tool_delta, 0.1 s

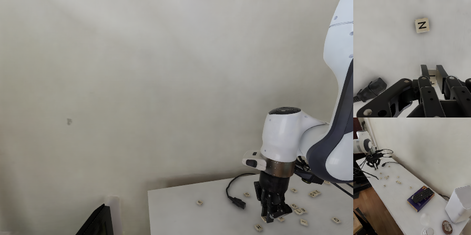R 285 455 425, 1 100 -1, 19 -1 -98, 17. Camera 494, 0 29 96, 100 0 0

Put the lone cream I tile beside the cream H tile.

R499501507501499479483
